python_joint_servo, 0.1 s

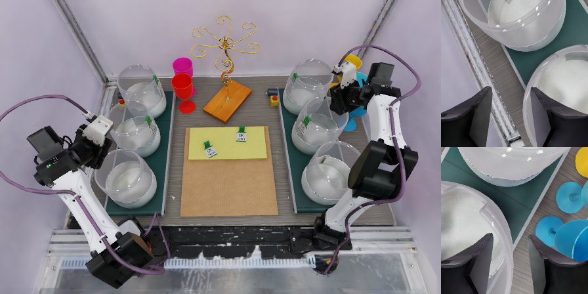R joints -19 99 88 -42 -28 -43, 433 -392 189, 66 27 -70, 49 -86 13, 40. L joints 40 55 64 -59 39 63, 234 393 248, 78 -16 -60, -44 -83 -35, 41. Camera -169 8 955, 49 2 -87, -1 -100 -2
right.servo_j([-0.337, 1.735, 1.543, -0.735, -0.491, -0.746])
right.gripper.move(0.040)
left.servo_j([0.695, 0.962, 1.113, -1.026, 0.672, 1.095])
left.gripper.move(0.041)

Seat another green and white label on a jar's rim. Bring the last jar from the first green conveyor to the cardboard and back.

right.servo_j([-0.337, 1.720, 1.538, -0.744, -0.494, -0.755])
left.gripper.move(0.040)
